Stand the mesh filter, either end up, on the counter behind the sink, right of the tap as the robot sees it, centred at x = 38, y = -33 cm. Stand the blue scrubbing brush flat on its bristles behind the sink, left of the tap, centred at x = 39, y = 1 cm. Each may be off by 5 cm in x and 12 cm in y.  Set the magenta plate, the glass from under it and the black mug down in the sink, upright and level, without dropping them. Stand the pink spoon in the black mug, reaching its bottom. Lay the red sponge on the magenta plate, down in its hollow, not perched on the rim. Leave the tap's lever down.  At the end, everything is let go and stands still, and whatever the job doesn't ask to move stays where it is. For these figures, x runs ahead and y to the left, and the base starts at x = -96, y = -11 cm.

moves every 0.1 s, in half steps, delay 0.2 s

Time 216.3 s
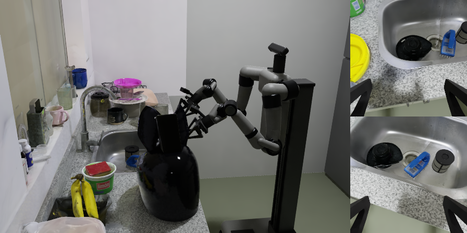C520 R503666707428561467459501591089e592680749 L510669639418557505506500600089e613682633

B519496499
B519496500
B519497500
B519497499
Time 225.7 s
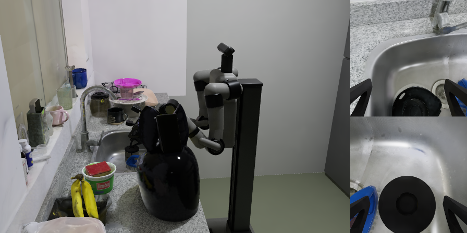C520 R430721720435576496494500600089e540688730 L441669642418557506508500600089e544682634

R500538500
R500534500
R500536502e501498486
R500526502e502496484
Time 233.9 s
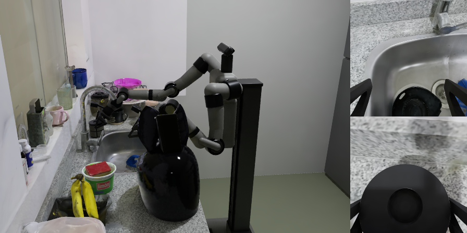C520 R377692729434574487481500598088e492640734 L441669642418557506508500600082e544682635

R537462508 L502526544500502496500
R540452518503500494500 L501534548500504496500
R538450524507498493500 L500530544500502496500
R524462520507498495500 L501520528e503510532
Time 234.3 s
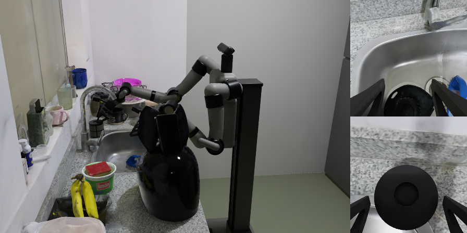C520 R382683730434574488481498598088e495648737 L441673651419558509511500599057e544683637

R520460526509496493460 L501516526500500498500e503510534
R527454533513494489460 L502518538502504496500
R524440543515494491460 L504520545502506496500
R520434546515494491478 L501520534
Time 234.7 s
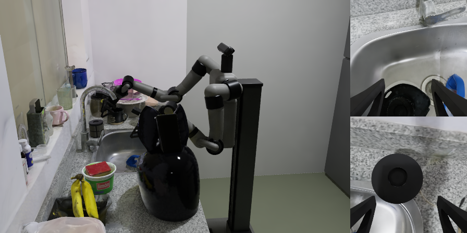C520 R388677735438578493478492597064e496648743 L441677657420560509512501599057e545684642

R524442545515494489494 L501524532500502496500
R525444547517496490500 L501522534
R527444551519496488500 L501522532498500498500e504506537
R529446551519494488500 L501524534498500496500e506508541
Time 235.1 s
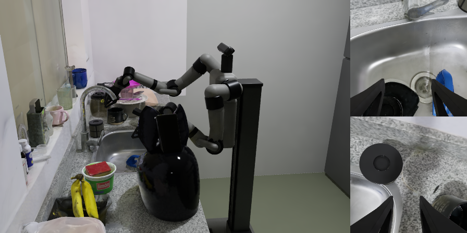C520 R393665745445583501473480594031e495638754 L442682666423562513516500599057e546685646

R527452551517496490500 L502524540505504494500
R531460555517496488500 L502526536503502494500
R534460562521496486500 L505530535
R531460555517498488500 L503526530500500496500
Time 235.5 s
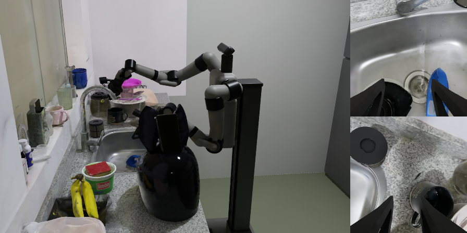C520 R397657752450586509466472590031e495627763 L442686672424564513517501599057e547686650

R531462555517498488500 L504528524
R537468556521494486500 L501530526498498496500e510504537
R531474549517496488500 L503530526e512504541
R529468553517496490500 L505532533505502494500
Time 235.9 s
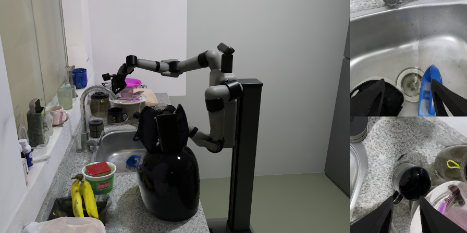C520 R403651763458588521460461583031e498613769 L442692678425565512517501599057e548687654

R535468554519494488500 L505536531503500494500
R530472545515496489500 L505532527
R531472549515496491500e529442507 L506532525501498494500
R537476554517494490500e535442512 L504536520499496494500e512500541
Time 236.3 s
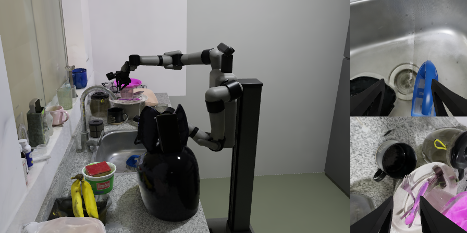C520 R410647774465588532453453575031e503602773 L443699684428568513517500598057e550688660

R524478539511498495500e523466508 L503524514e509500531
R515478528504500498500 L504516519
R509492511e508488503 L499506508e500498500
R506500503e502494500 L500504502e497498494
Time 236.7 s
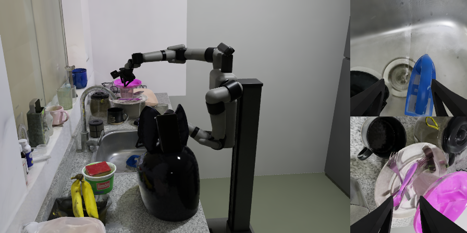C520 R416644783469586540448449569031e508594775 L444705687430571511516500599057e552688665

R520500520502498496500 L503516508498498498500
R520500520e517490514 L503516506e498498498
R533498535504500496500 L503522512498498496500
R520498518e519490514 L501512510e498498502
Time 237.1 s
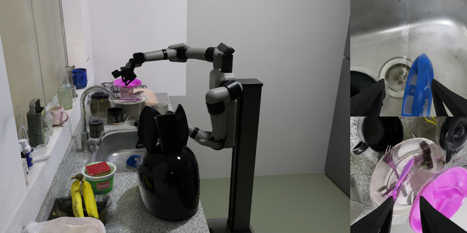C520 R418643786469585542447448567031e510592776 L444708688431571511515500599057e552688664

R526500525502498496500 L503520512500498496500
R514498518e513490509 L499508508e498498500
R525502527 L501516512500498498500
R517502516e515494514 L499508506e498498496
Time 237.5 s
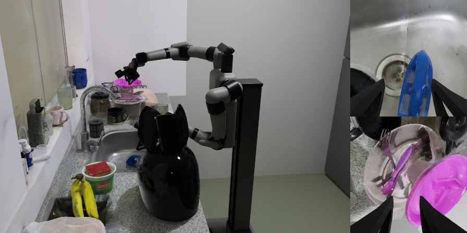C520 R422643791471585544445448565031e514590779 L445711690432573510514500599057e552688665

R524506522 L503514508498498498500
R526508525502500498500 L501516508
R519504516e515492510 L501510506e498498500
R517506516 L502506504498498498500
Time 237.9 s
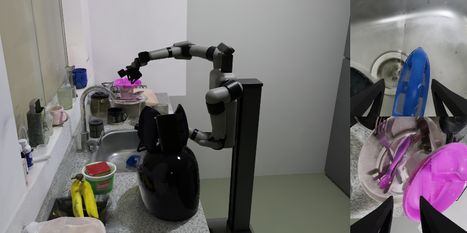C520 R426643796470584545445447564031e518589782 L445715692433574510514499599057e552688665

R515502514 L501508508
R515500512 L501510508
R515502512 L497502506
R508504501e506492501 Le496498498
